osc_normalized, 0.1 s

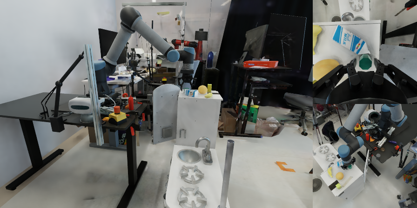R 629 156 689, 0 0 -100, -100 4 0, 58. Camera 642 -1108 974, -18 93 -31, 98 19 0

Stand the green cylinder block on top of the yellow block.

[0.000, 0.000, 0.000, 0.000, 0.000, 0.000, 0.60]
